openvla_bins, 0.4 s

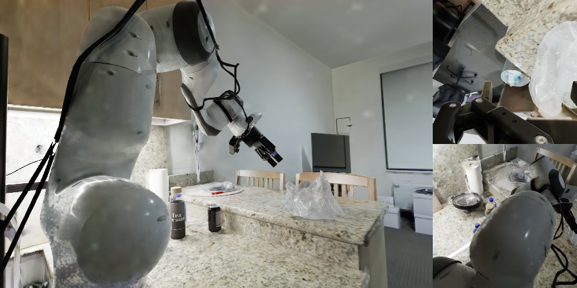R 231 74 778, 65 72 -27, 7 29 95, 88. Camera 567, -4 -100 3

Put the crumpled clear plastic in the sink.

140 134 166 159 137 111 255
